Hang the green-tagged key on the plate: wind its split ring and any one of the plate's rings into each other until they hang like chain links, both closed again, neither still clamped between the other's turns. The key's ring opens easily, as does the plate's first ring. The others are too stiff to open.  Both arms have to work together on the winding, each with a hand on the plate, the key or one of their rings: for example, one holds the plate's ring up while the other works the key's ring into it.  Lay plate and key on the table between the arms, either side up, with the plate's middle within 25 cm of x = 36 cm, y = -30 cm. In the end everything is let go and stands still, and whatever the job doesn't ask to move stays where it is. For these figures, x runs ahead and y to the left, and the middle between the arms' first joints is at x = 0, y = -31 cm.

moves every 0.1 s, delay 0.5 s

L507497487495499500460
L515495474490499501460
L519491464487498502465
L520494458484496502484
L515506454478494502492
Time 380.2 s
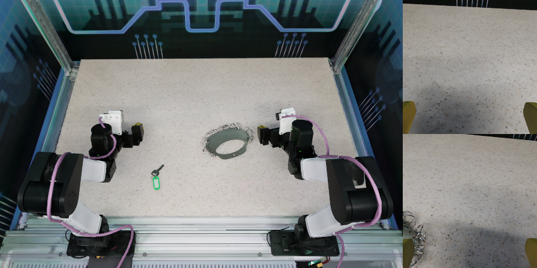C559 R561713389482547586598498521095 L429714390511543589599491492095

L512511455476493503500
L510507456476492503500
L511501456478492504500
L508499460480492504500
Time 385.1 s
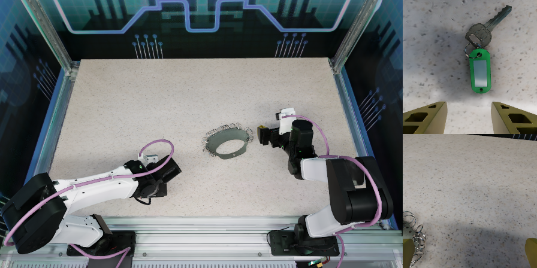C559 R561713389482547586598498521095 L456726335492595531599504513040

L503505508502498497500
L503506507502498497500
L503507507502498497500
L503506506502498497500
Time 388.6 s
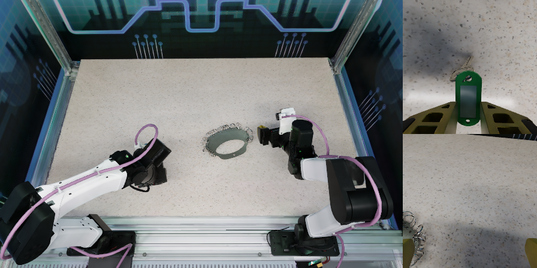C559 R561713389482547586598498521085 L461718342514595530598482511021

R470487476502470502500 L549471511503521470490
R470486476502470502500 L547469513504520468490
R470483477503470502500 L546467513505520468490
R471479479504470502500 L545467513506520467490
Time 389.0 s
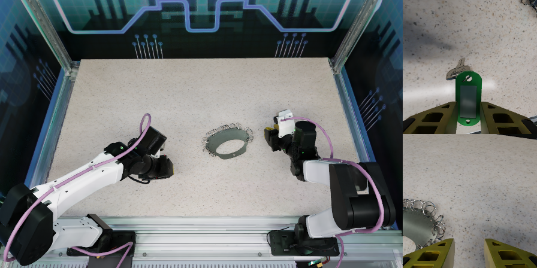C559 R556713385467547582593500538021 L470712342535591520593464500021

R472476480505469503500 L544467512506521467490
R472476480505469503500 L543466512507521466490
R473477478504470504500 L542465511507520466490
R473480476503470504500 L541464511508520465490
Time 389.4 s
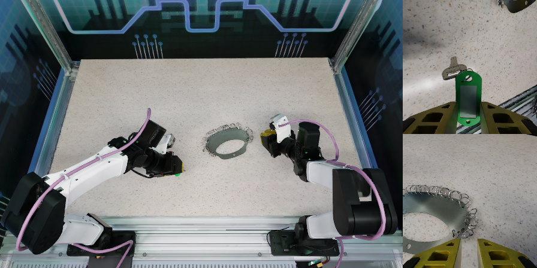C559 R548712378446548569580503560014 L479711343556583507583445492021

R472483474502470504500 L539463511508520465490
R472485473501469504500 L537463511508520464490
R471487471500469504500 L535463510508519464490
R471487469499469504500 L533463509508519464490
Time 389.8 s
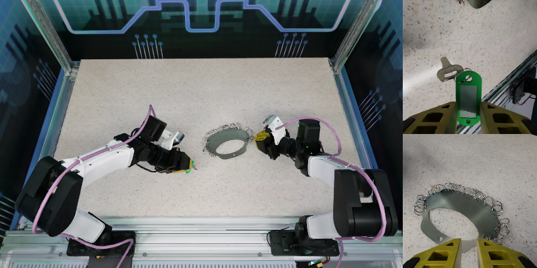C559 R541709373429546553561503579014 L488711345573568495567427487021

R473487469499470505500 L530463508508518466490
R477488471498473505500 L526463507508517469490
R481488473497477505500 L522464504508515472490
R486489477497484505500 L517465502508513478490
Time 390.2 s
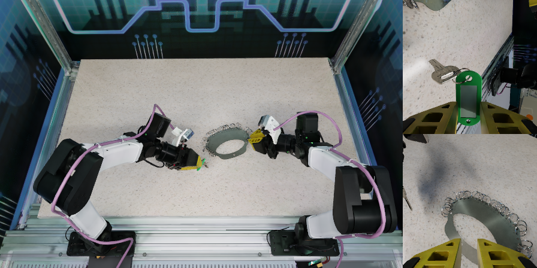C559 R535705369417543535539501592014 L497710347586548483545413483021

R488489480497486505500 L512468500509510483490
R489489482496488506500 L508471499509508487490
R488488485496488506500 L506475498508507489490
R488487485496488506500 L505479498507507491490
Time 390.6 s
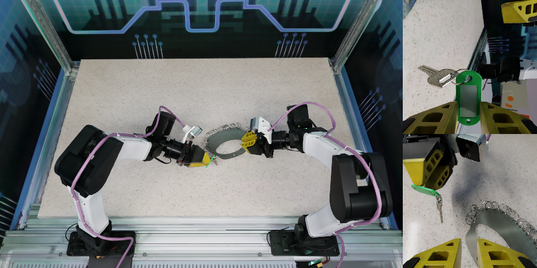C559 R528703364411543513515499599014 L504709350593527473522404481021

R488487484496488505500 L504481497507506492490
R489487484496489505500 L504485497506505494490
R491488486496492505500 L503490497504504496490
R494488489496494506500 L502494498502502498490
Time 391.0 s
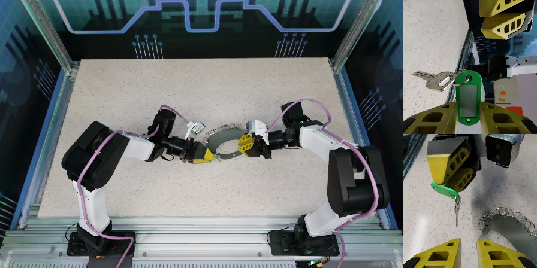C559 R525702360410543503503499600014 L506706351594517470511403479021

R495489491495496506500 L502496498
R495488493495497506500
R495488493495497505500
R495488494495497505500
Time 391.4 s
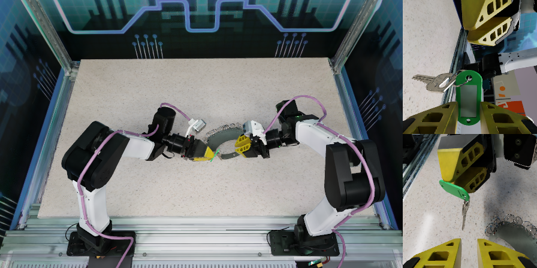C559 R523702358410543495494498600014 L506702351594513467505403475021

R496490494496498504500
R497495494496499503500
R499498495497499502500
R500499497
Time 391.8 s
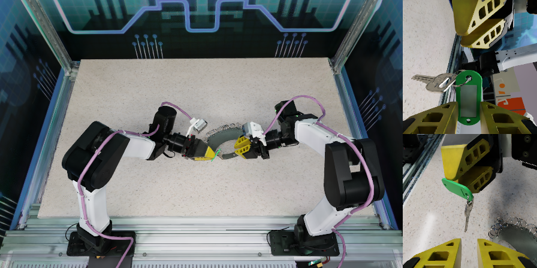C559 R522702357410542493492498600014 L507701350593512466503404473021

hold
hold
hold
R500501502
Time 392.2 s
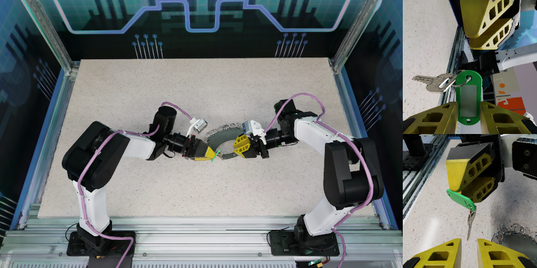C559 R521699356408539490490501599014 L507701350593512466503404473021

hold
hold
hold
hold
